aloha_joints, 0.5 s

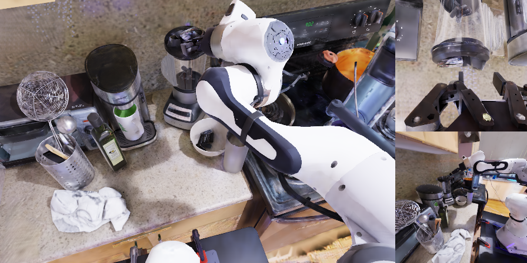R joints 62 -64 -79 -126 -53 156 -12, 604 -251 397, 84 20 -50, -23 97 0, 53. Camera -12 -60 832, 57 -18 -80, -31 -95 0
[1.079, -1.114, -1.377, -2.195, -0.923, 2.719, -0.214, 0.61]

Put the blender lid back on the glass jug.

[1.057, -1.131, -1.360, -2.228, -0.888, 2.728, -0.265, 0.60]
